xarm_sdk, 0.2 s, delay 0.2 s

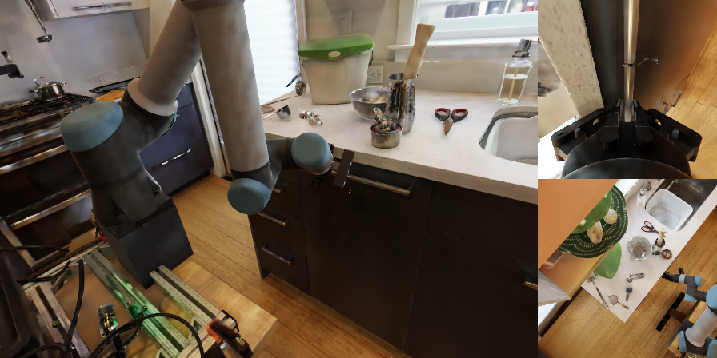R 482 -224 -71, 71 34 -61, -65 0 -76, 20. Camera -165 -643 369, 60 62 -51, 65 -74 -13
arm.set_servo_cartesian([482.3, -224.2, -70.5, -128.8, 12.8, -74.5])
arm.set_gripper_position(203)

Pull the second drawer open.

arm.set_servo_cartesian([471.1, -226.1, -64.5, -128.5, 12.7, -74.3])
arm.set_gripper_position(201)
